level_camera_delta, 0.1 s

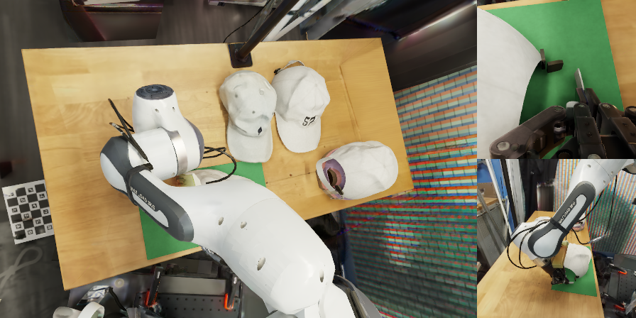R 116 863 -1, 13 79 -60, -99 8 -10, 3. Camera 886, 37 92 13, 93 -38 0

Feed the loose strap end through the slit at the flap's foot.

R503494502503488499497
